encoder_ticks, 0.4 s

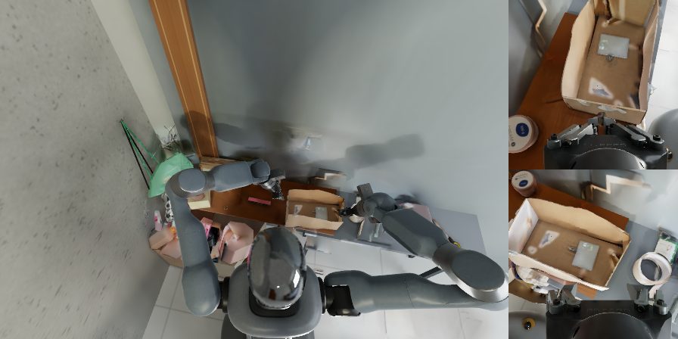R joints -56 -36 13 124 125 -39 9, 383 -355 228, 33 8 -94, 22 -97 -1, 72. L joints -51 -75 100 -85 -85 30 29, 501 -76 140, 3 -40 -92, -100 -9 1, 9. Camera -138 37 1373, 55 2 -83, 1 -100 -2
1407,1643,2192,3461,3468,1603,2151,72,1464,1200,3181,1083,1078,2393,2383,9

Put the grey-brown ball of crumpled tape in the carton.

1407,1643,2192,3461,3468,1603,2151,72,1565,1058,3149,1194,1067,2375,2343,4
